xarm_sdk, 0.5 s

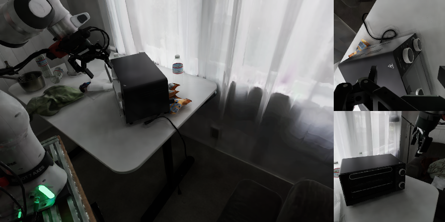R 331 150 299, 36 -17 -92, -75 54 -39, 88. Camera 149 -568 646, 42 66 -62, 81 -58 -7
arm.set_servo_cartesian([331.2, 150.1, 299.5, -156.8, 3.9, -124.2])
arm.set_gripper_position(850)

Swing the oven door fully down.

arm.set_servo_cartesian([317.8, 206.6, 290.3, -153.6, 4.5, -116.3])
